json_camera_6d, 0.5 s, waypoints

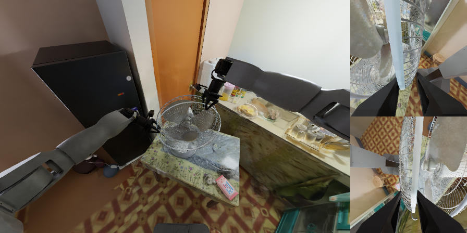R 171 -55 614, -31 85 42, -10 -47 88, 34. L -105 85 698, 86 46 20, -8 53 -84, 37. Base. Camera 949, 0 -71 -70
{"right": {"position": [0.171, -0.055, 0.614], "rotation": [-0.947, -0.227, -0.226, -0.096, -0.471, 0.877], "gripper": 0.034}, "left": {"position": [-0.105, 0.085, 0.698], "rotation": [0.496, -0.712, -0.497, -0.084, 0.530, -0.844], "gripper": 0.037}, "base": [0.000, 0.000, 0.000]}

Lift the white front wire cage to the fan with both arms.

{"right": {"position": [0.170, -0.079, 0.640], "rotation": [-0.948, -0.222, -0.228, -0.095, -0.486, 0.869], "gripper": 0.000}, "left": {"position": [-0.107, 0.060, 0.725], "rotation": [0.502, -0.702, -0.505, -0.062, 0.553, -0.831], "gripper": 0.000}, "base": [0.000, 0.000, 0.000]}
